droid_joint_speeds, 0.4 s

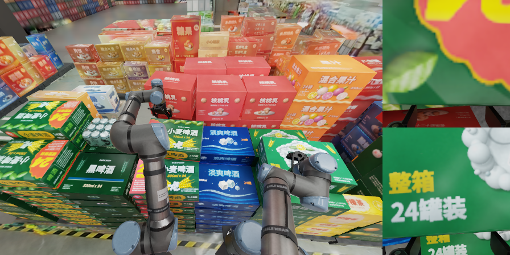R joints -117 -62 -138 -56 93 -13, 245 -506 1089, 25 -6 -97, -23 -97 0, 87. L joints -84 -132 -55 -87 91 -167, 759 203 1074, -8 1 -100, 12 99 0, 87. Camera -120 -32 1865, 71 2 -71, -1 -100 -3

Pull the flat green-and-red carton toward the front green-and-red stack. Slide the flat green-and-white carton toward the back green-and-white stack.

[0.05, -0.01, 0.03, -0.03, -0.03, 0.09, 0.00, 0.00, 0.00, 0.00, 0.00, 0.00, 0.00, 0.01]
